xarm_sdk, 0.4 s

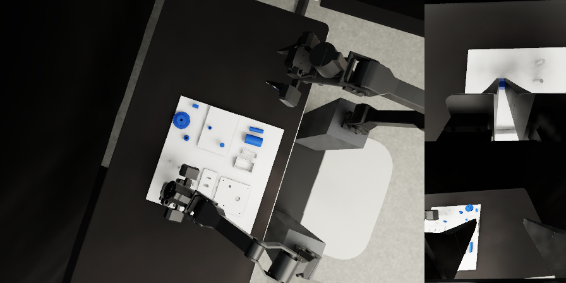R 344 -244 288, 76 2 -65, 1 -100 -2, 86. L 498 196 31, 53 3 -85, 4 -100 -1, 7. Camera 414 40 1196, 2 -4 -100, -93 -38 0
right.set_servo_cartesian([344.5, -243.8, 288.1, -178.1, -49.5, -0.8])
right.set_gripper_position(847)
left.set_servo_cartesian([497.5, 195.7, 30.8, -179.5, -32.2, 2.3])
left.set_gripper_position(67)

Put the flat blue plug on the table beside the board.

right.set_servo_cartesian([344.5, -243.8, 288.1, -178.1, -49.6, -0.7])
left.set_servo_cartesian([498.2, 195.6, 34.9, -179.5, -32.2, 2.3])
left.set_gripper_position(0)
